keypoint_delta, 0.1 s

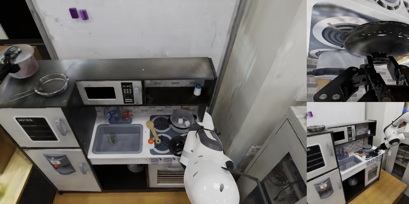R 128 894 564, -35 61 71, -90 1 -45, 29. Camera 940, -1 73 68, 100 1 0

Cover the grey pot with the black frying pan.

R499441496474501486527500513
